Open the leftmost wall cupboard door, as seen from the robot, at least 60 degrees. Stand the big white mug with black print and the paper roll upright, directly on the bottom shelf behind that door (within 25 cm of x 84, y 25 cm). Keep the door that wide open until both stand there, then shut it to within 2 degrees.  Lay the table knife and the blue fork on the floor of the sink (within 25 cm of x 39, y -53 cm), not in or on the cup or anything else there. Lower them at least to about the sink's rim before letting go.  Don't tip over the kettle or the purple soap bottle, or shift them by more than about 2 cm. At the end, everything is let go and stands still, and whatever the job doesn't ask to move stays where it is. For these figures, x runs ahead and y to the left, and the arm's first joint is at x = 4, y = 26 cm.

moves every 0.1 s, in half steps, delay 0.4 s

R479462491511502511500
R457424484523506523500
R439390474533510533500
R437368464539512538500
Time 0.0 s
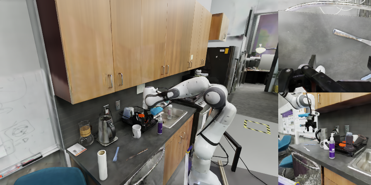C516 R517653500498600493440493420089e611557433

R442364463542512540500
R447366464542512540500
R448372465542512540500
R449376468541512539500
R448378473542514537500
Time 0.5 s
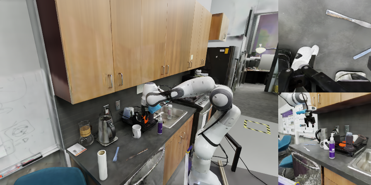C516 R504635498480597511438496422089e618558428

R448378475542514537500
R446378479542514537500
R446376479541514539500
R446374481541514539500
R443370482541514539500
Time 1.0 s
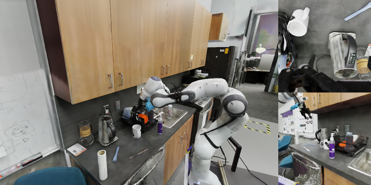C516 R491611490458583536434500425089e626561418

R441366482542514537500
R438364483542514537500
R436362481541514539500
R435362483541514539500
R435360483541514539500
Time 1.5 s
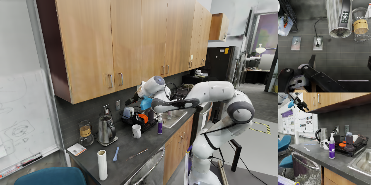C516 R479588485443559558429501429089e624563407

R435360480541516539500
R456398489531512529500
R475434496521508516500
R492464501511506509500
R498474503506504505500
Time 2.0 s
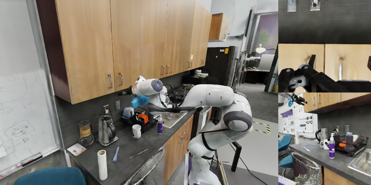C516 R466564480437528572425499434089e615566396

R498480503505502504500
R498482503505502504500
R498486503505502504500
R499490502
R500494500
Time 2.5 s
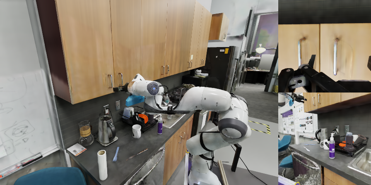C516 R463558479437519576423499436089e608568390

hold
hold
hold
hold
hold
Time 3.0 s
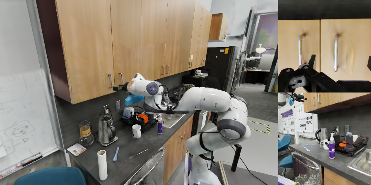C516 R463556479438516577422499437089e607569389

R480496523503500502475
R462488544506500505475
R447482563510500507479
R434480573510498507471
R429480576507498508481
R434480566505496506482
